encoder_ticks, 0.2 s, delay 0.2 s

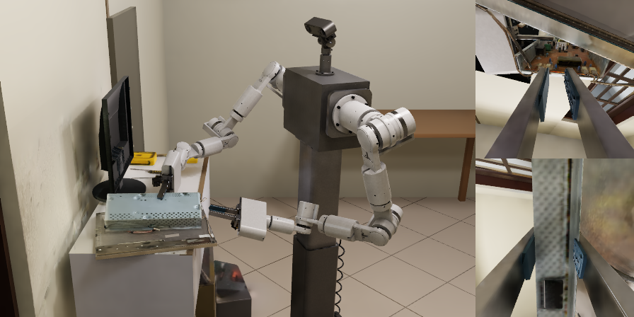R joints -51 87 58 -58 87 40 14, 606 33 75, 45 85 -26, -3 -28 -96, 30. L joints -71 -95 146 -93 -45 -43 -131, 446 107 47, 93 -26 26, 34 89 -31, 17. Torso joints 396. Base. Camera 905 1735 849, -30 -89 -34, -95 32 0
1464,3038,2703,1391,3033,2499,2213,30,1244,971,3708,986,1537,1556,555,17,396,0,0,2048

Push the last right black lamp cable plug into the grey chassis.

1464,3038,2703,1391,3033,2499,2213,0,1259,976,3699,960,1536,1579,571,18,396,0,0,2048
